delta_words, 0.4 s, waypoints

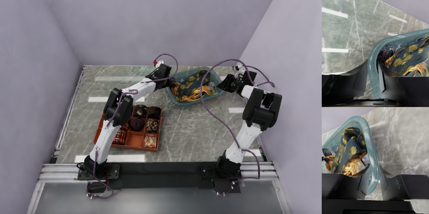R 401 787 628, -32 54 77, 90 44 6, 25. L 49 787 646, 20 67 72, 93 -36 8, 26. Camera 858, 1 86 51, 100 -2 0

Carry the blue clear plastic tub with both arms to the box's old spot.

R left 2 up 27 tipnear 2 close 25 L left 1 up 27 away 2 tipnear 2 tipleft 2 close 26
